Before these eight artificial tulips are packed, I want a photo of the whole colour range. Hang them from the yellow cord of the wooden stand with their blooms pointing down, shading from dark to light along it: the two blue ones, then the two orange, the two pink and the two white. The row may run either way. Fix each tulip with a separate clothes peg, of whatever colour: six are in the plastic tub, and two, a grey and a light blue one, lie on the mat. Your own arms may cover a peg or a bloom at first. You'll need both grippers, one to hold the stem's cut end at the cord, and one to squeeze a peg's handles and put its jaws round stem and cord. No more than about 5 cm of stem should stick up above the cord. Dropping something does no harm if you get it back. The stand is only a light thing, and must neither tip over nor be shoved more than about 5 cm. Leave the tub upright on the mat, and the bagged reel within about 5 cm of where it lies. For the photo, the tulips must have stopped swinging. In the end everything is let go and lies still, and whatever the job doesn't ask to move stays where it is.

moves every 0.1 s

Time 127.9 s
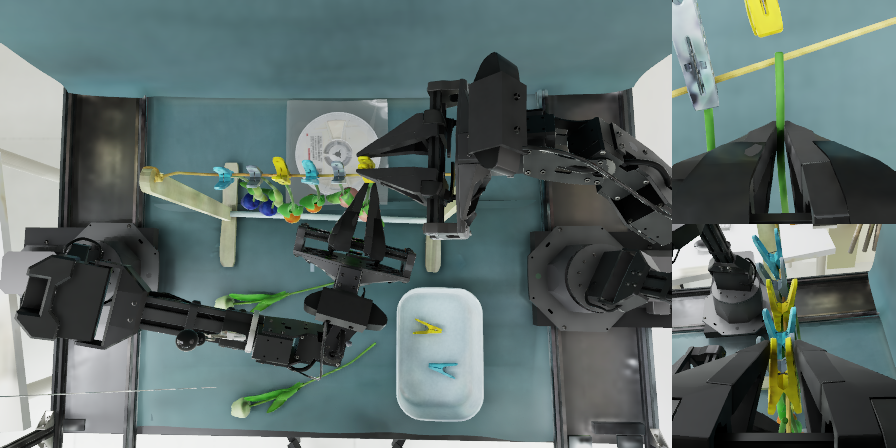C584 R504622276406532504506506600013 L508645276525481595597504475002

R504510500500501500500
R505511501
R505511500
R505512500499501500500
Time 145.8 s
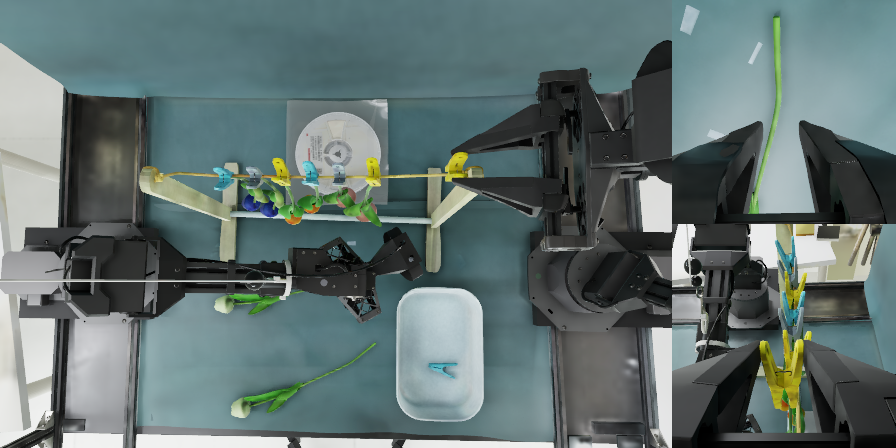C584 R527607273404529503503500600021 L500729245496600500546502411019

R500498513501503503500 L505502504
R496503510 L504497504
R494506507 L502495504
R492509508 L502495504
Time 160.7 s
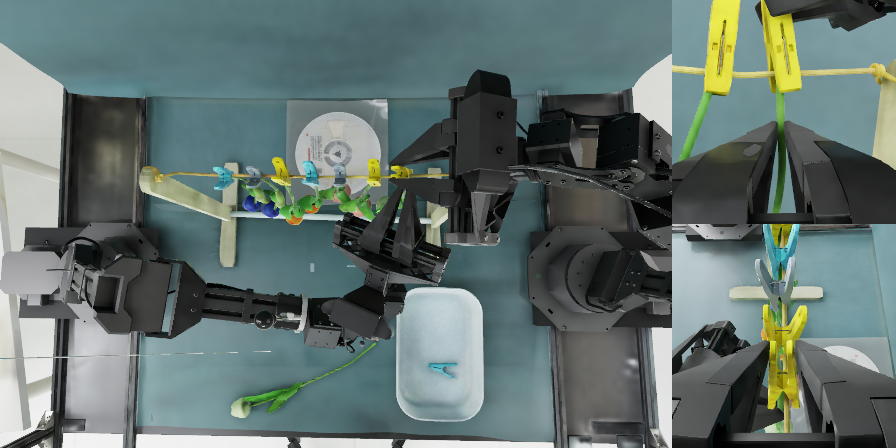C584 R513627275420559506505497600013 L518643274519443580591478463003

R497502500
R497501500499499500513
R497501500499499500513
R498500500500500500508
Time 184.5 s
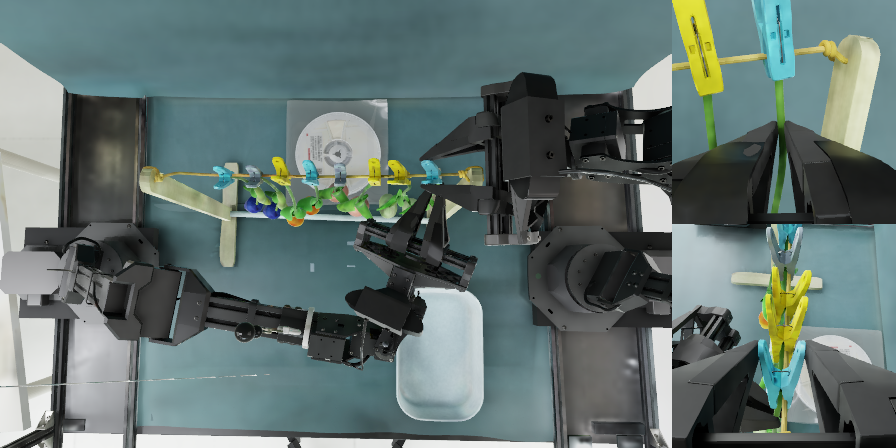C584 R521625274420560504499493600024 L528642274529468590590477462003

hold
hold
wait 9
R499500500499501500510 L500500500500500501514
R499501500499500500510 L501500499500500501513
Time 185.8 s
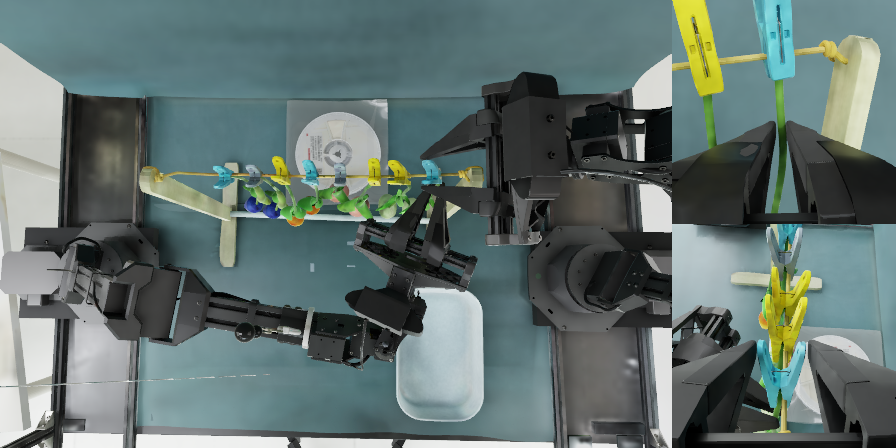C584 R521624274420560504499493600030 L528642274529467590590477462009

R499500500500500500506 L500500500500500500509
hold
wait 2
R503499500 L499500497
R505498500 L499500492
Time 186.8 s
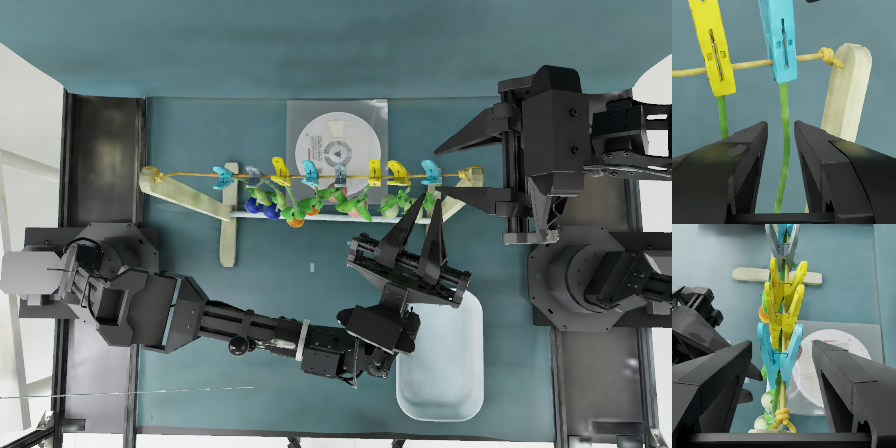C584 R526622274421561504499493600033 L525641268528467590590477463014

R529481498500500501512 L482503459500500501525
R530481498500500501512 L479502458500500501525
R528482498500500501508 L478502461500500501515
R526484498 L477502463
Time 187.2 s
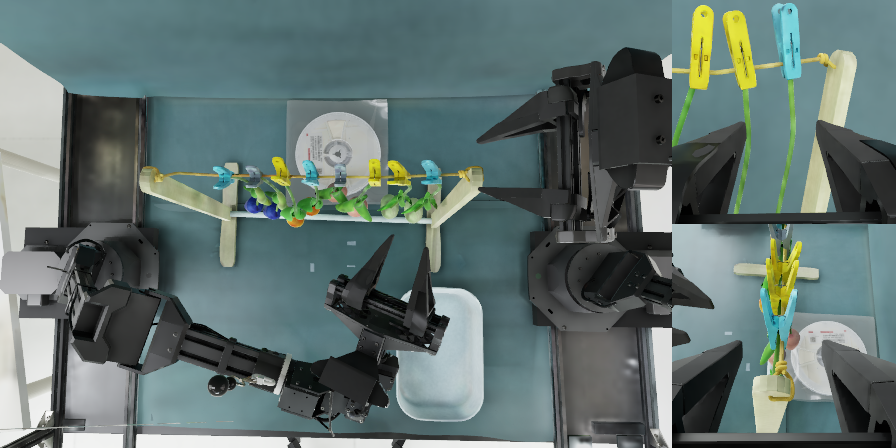C584 R535615274420560504500493600043 L517641255528467590590477463039

R521488498 L481504471
R517490499 L484505476
R511494499 L489505484
R507497499 L493505489
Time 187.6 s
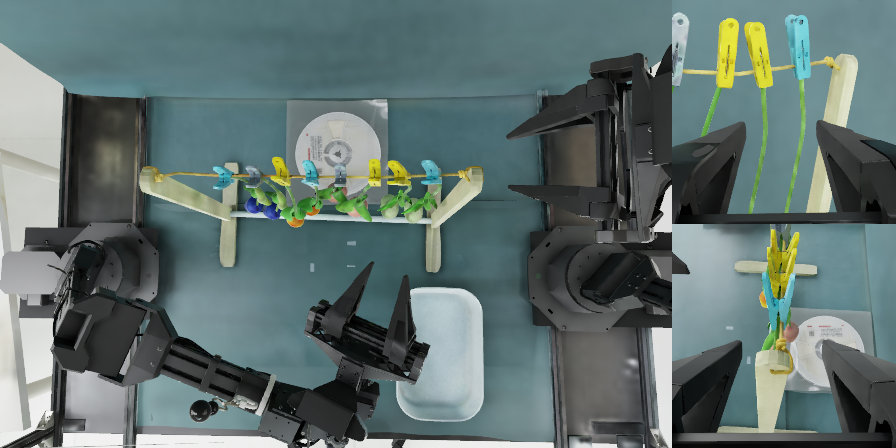C584 R540612274420559504500493600044 L512641247528467590590477463039

R504499499 L497505494
R502499499 L499504497
L500504497
L500504497
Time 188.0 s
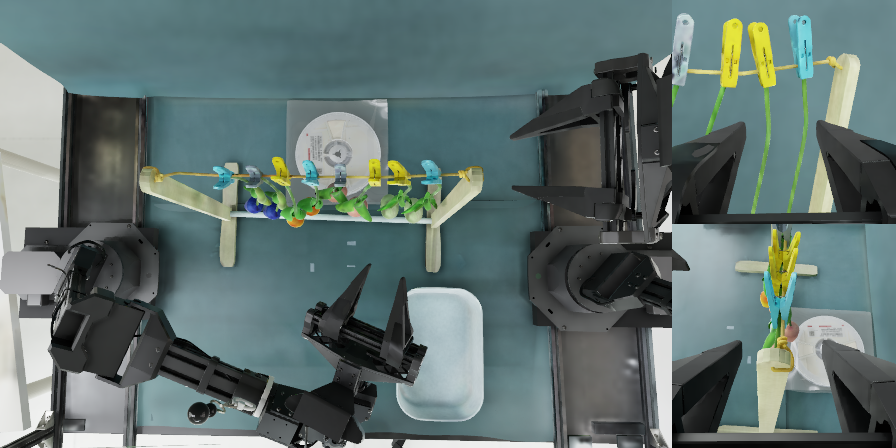C584 R541612274420559504500493600044 L511641247528467590590477463039

L500504497
L500503498
L501501498
hold
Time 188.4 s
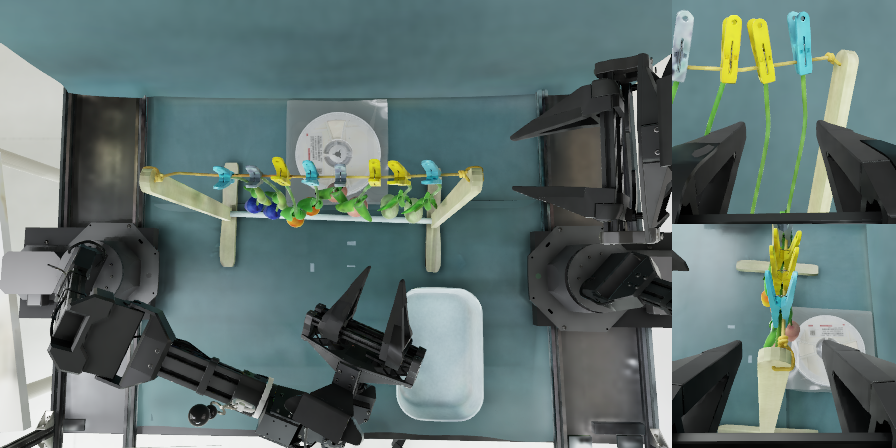C584 R541612274420559504500493600044 L511642246529467590590478463039

hold
hold
hold
hold
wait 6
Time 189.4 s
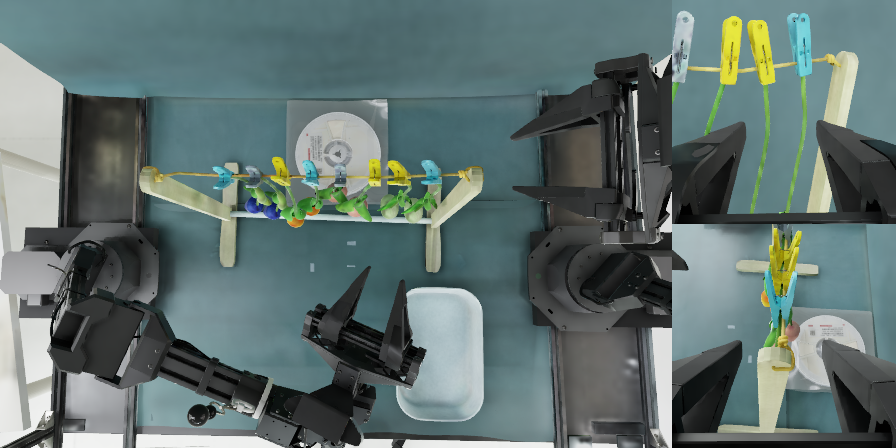C584 R541612274420559504500493600044 L511641246529467590590477463039

hold
hold
hold
hold
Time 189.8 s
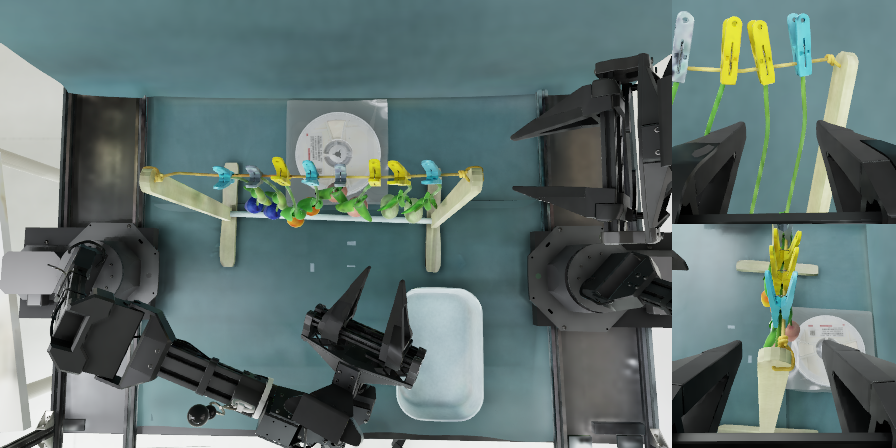C584 R541612274420559504500493600044 L511641246529467590590477463039

done
